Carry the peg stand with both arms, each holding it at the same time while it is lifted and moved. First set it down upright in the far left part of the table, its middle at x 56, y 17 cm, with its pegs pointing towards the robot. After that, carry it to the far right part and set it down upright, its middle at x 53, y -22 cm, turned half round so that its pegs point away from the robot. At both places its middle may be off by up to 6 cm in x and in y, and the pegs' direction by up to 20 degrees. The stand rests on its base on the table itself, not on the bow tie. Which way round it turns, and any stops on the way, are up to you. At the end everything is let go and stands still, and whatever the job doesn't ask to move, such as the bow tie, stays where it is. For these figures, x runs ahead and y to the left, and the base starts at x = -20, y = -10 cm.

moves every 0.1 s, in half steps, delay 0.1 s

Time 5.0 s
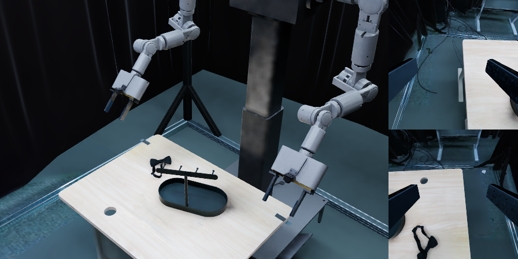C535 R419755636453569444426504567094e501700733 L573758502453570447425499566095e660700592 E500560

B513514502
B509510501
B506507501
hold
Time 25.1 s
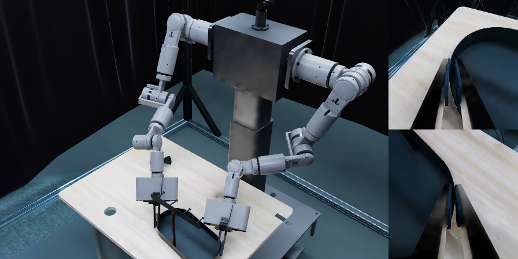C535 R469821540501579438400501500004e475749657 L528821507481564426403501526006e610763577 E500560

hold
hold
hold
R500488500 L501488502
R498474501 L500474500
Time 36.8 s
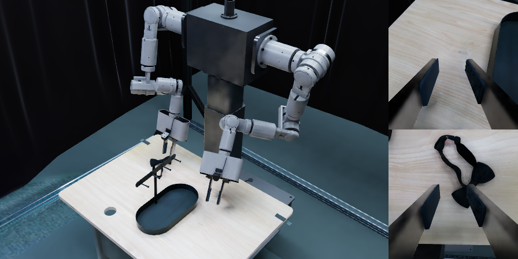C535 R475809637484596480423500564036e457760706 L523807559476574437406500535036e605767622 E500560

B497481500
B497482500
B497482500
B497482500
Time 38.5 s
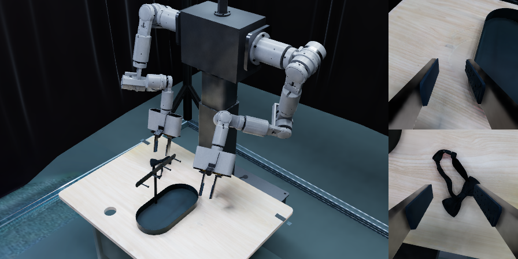C535 R467806635490594468412506546056e443758713 L516807567476574437406499535036e599767628 E500560

R480472419472446498500 L492502507
R483472420472446498500 L492504507
R484472418472446498500 L492504507
R483472420472446498500 L492502507
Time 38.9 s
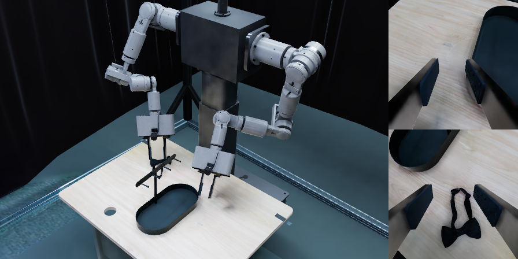C535 R465800618509585448401513504056e424753714 L515808569477574437406500535036e598767626 E500560

R482470420472446498500 L491502508e491502489
R482470420472446498500 L491502508e489502488
R484470421473448497500 L492502507500498500500
R485468420475450496500 L492504507
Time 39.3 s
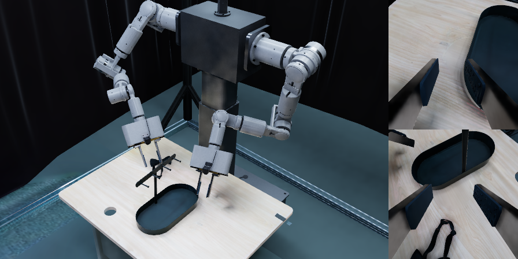C535 R462795603531574441407510464056e413745713 L513808570476574437406499535036e597767625 E500560

R488470428478458496500 L492502507
R494474439480464496500 L494502505
R497482457489476496500 L495502504
R494492476494486500500 L497500503
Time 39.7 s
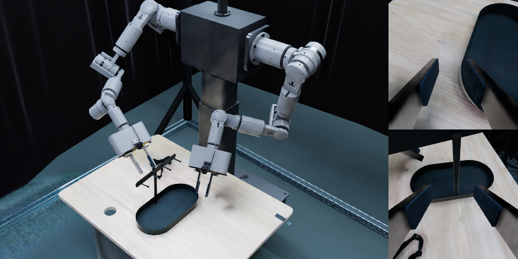C535 R458789587553563443426502433056e413739702 L512808571477574437406500534036e595767626 E500560

R499494487497492500500
R502498496
hold
hold
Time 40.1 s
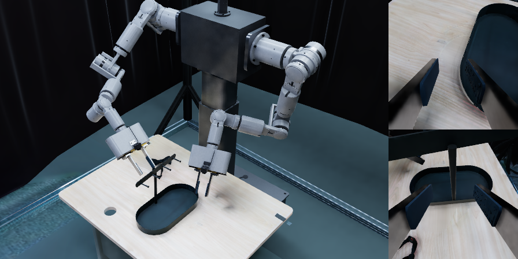C535 R458788585556562445429501429056e415737697 L512808572477574437406500534036e595767626 E500560

hold
R506508495 L497506500
R512514487 L492512499
R524526476497500500500 L484522500
R533536468 L480530499500502497500
R532534469 L483534496
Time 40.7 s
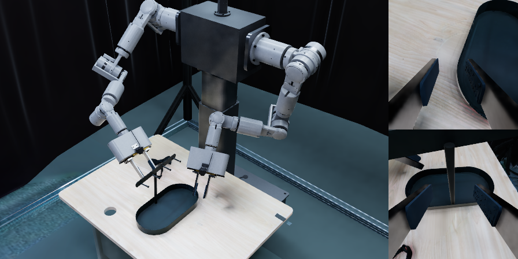C535 R460790581556561444429500430056e418737695 L510811572477574437406500534036e594767626 E500560

R529528472 L488534495
R524522479 L495532497e501504477
R521518481 L499530496e503504476
R514512488500502500486 L499520496500500500486
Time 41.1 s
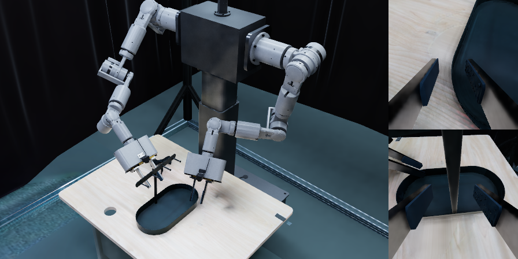C535 R467798576556561444429501430056e426737688 L507818571477575437406500534036e592767623 E500560

R509506492500502500486 L497512497500500500486
R503504497500500500460 L499506498500500500471
R502500499500500500460 L500502500500500500476
R500500500500500500467 L500500500500500500486
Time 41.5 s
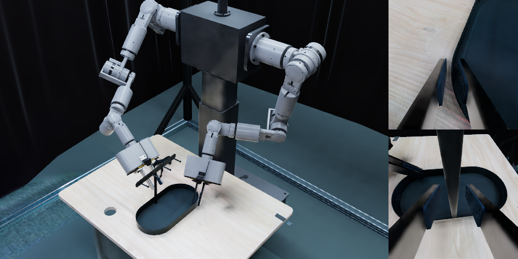C535 R468799574555561443428501430027e429736686 L507821571477574437406500535009e592767621 E500560

R500502500500500500480
R501502502500500500489
R501500502500500500489
R500500500500500500489
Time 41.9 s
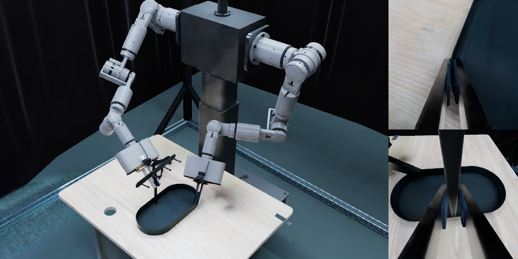C535 R468799574555561443429499430012e428736687 L506821571477574437406500535004e592767621 E500560

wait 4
R500488500 L500488500
R500474500 L500476500
R500452500 L502452499
R499432498 L502430499
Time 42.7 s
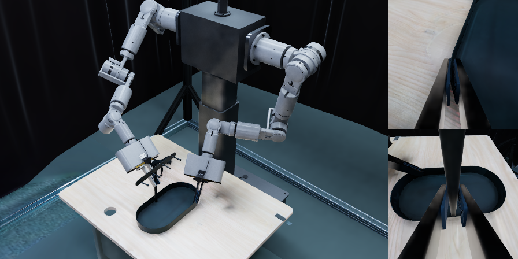C535 R468796575555562444429499430012e427736687 L507817571477575438407501536004e592767622 E500560

R499442498 L500444500
R499462498 L500464500
R498484501 L500482500
R500494500 L500496500
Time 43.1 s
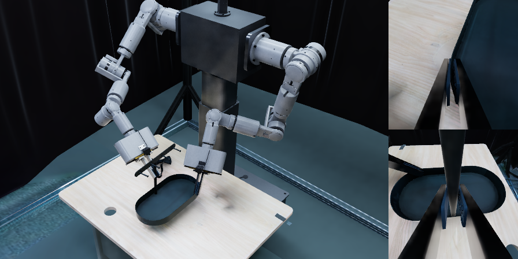C535 R468786575555562444429499430012e423734688 L507807571477575438406501535004e590766623 E500560

hold
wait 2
R495500504502504499490 L495498497500504503498
R492500507500510497490 L490498495500508503498
R488500516499520498490 L482500492500518500498
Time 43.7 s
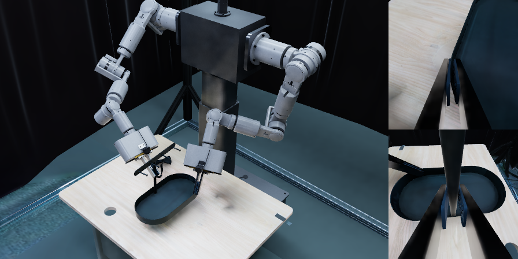C535 R468786575554562443427500431012e422735690 L506807571475574438407500537004e591767622 E500560

R481502527500528500490 L474500488500526500498
R475504538501536502490 L464500486500536500498
R472502541500542500490 L456500483500544500498
R470502542498544501490 L449500481500546500498
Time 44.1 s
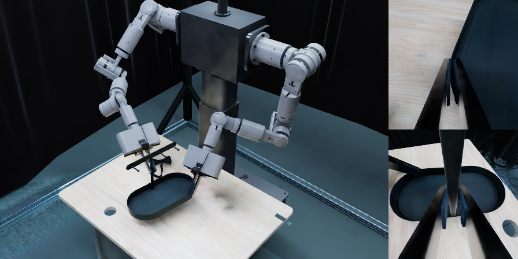C535 R463786581539562432413500450012e417742702 L500807568462575445418500557004e594768613 E500560

R472500541498546501490 L444500482500544500498e509498441
R474500537500544503490 L439500485498544501498e501494443
R474498534500544503490 L436500485498544501498
R477502534498544501490 L431498488500546500498
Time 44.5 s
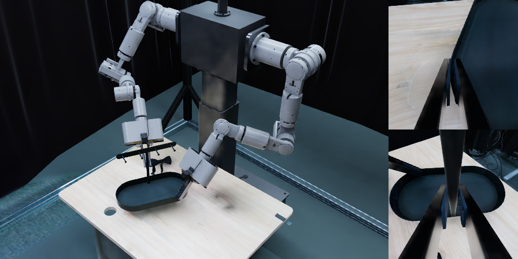C535 R457786590514562423402500483011e421750713 L487807565446575461442500581004e596766599 E500560

R477498531498546501490 L427496487500546500498
R477502531501544502490 L425496491500546500498e468470424
R480498528498544501490 L420496493498546501498e459464429
R480498526498544501490 L418496498500544503498
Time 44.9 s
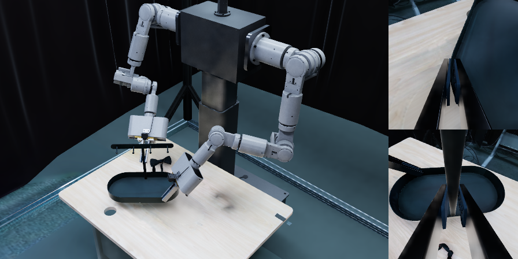C535 R452786597487563423402500517011e438759717 L472807563436575482473500596004e590760580 E500560

R481498524500544500490 L416494502501544502498
R477498523501546502490 L416498502500546500498
R479498521500544500490 L412494503500546500498
R480506517498540501490 L419500510501540502498e405436485
